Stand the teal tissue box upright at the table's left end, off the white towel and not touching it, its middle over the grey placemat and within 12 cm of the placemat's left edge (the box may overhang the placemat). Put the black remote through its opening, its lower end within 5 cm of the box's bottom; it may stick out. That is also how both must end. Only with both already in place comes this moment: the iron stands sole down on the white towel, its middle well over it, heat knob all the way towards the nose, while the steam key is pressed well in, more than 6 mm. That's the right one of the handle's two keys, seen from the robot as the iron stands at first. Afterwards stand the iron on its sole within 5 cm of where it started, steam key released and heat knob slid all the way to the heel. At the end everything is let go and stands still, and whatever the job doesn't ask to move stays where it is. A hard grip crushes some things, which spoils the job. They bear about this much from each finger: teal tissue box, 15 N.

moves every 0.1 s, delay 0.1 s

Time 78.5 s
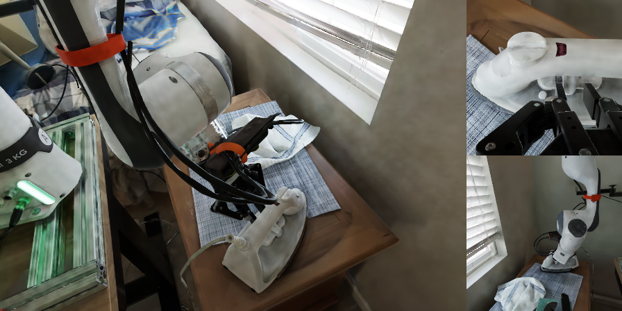C547 R501620314547580461438498422026e445460333

R504512500
R502509501
R502507502
R502506503
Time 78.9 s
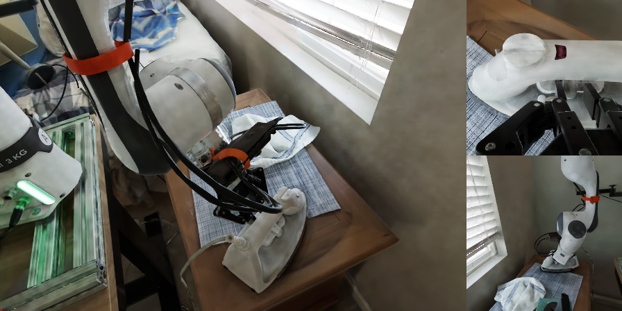C547 R502622313547580462438499422026e447462332

R501506503
R501505503
R501504503
R501502502
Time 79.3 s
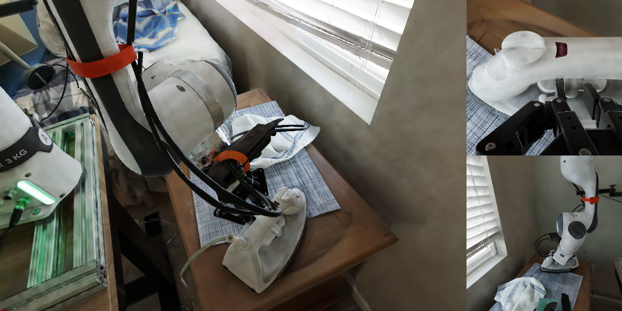C547 R502623313547580462437500423026e448462332

hold
hold
hold
hold
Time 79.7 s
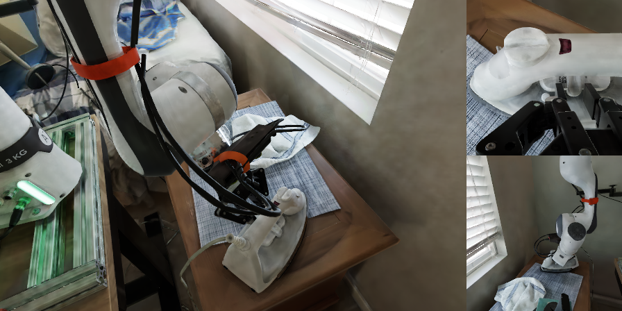C547 R502624314547580462437501423026e448463332

hold
hold
R499499500499500500474
R499500500499500500474
R503501505499500500477
